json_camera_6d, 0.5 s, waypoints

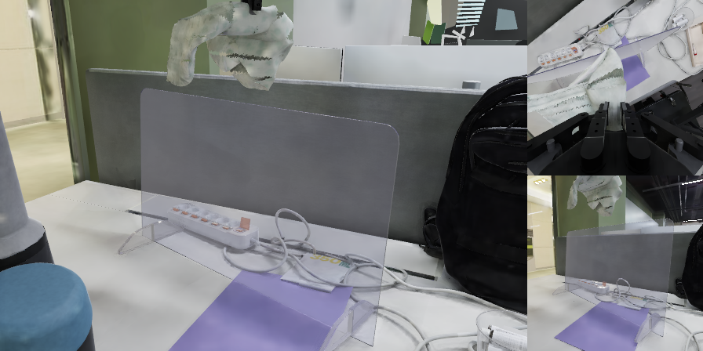R -20 -278 749, -4 94 34, 53 31 -79, 15. Camera 555, 0 -95 -31
{"arm": {"position": [-0.020, -0.278, 0.749], "rotation": [0.844, -0.148, 0.516, 0.535, 0.308, -0.787], "gripper": 0.015}}

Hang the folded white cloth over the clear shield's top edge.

{"arm": {"position": [0.014, -0.287, 0.778], "rotation": [0.842, -0.153, 0.518, 0.538, 0.309, -0.784], "gripper": 0.000}}
